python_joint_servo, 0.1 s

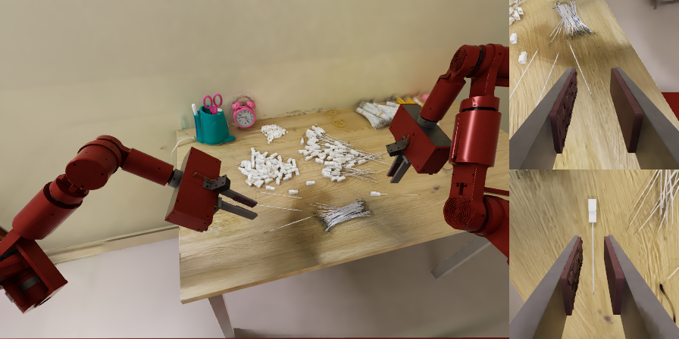R joints 165 -86 -81 -57 -10 132 -103, 549 -373 80, 0 0 -100, 100 0 0, 16. L joints -126 -83 140 -111 -59 73 20, 427 8 104, -1 -82 -57, -100 1 0, 25. Torso joints 511. Base. Head 0 46. Camera 112 -1 554, 70 0 -72, 0 -100 0
right.servo_j([2.888, -1.499, -1.415, -1.002, -0.183, 2.308, -1.804])
right.gripper.move(0.016)
left.servo_j([-2.206, -1.450, 2.447, -1.939, -1.033, 1.278, 0.347])
left.gripper.move(0.025)
torso.move(0.511)
base.move(0.000, 0.000, 0.000)
head.move(0.000, 0.801)

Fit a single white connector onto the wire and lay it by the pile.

right.servo_j([2.886, -1.510, -1.385, -1.003, -0.231, 2.307, -1.824])
left.gripper.move(0.023)
head.move(0.000, 0.799)
